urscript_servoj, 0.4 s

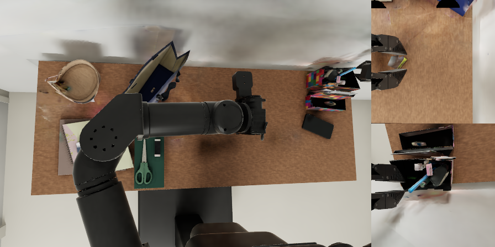R joints -117 -69 131 -71 -6 7 59, 564 -603 154, 31 -23 -92, 95 -4 32, 18. L joints 88 160 82 -105 170 2 82, 387 -57 117, 5 0 -100, 0 -100 0, 33. Camera 301 204 848, 7 -16 -99, -1 -99 16
servoj([-2.0369, -1.2098, 2.2902, -1.2325, -0.1092, 0.1177, 1.0252]) # right
rq_move(211) # right
servoj([1.5337, 2.7903, 1.4290, -1.8357, 2.9726, 0.0387, 1.4311]) # left
rq_move(176) # left

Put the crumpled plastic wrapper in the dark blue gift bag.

servoj([-2.1714, -1.4218, 2.3019, -1.6055, 0.0143, 0.3601, 1.1507]) # right
rq_move(189) # right
servoj([1.4815, 2.7178, 1.4478, -1.8997, 2.9612, 0.1246, 1.4367]) # left
rq_move(255) # left
